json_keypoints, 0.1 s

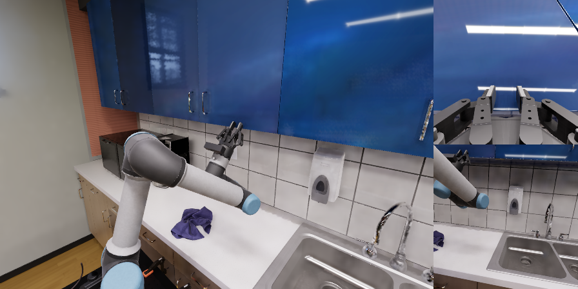R 556 -2 581, 65 -1 76, -1 -100 0, 30. Camera -179 -533 751, 72 64 -27, 66 -75 0
{"arm": {"points": [478.3, -1.2, 489.0, 556.0, 23.0, 580.7, 555.7, -26.9, 580.6]}}

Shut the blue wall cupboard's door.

{"arm": {"points": [481.4, 0.9, 489.7, 558.8, 25.1, 581.6, 558.4, -24.6, 581.5]}}
